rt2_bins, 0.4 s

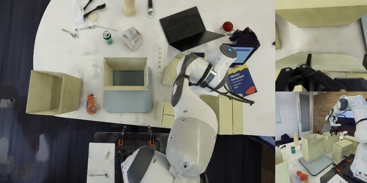R 518 -312 314, -32 5 -95, 19 98 -2, 88. Camera 451 8 1107, 4 -2 -100, 1 -100 2

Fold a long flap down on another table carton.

0 161 121 100 119 81 129 0
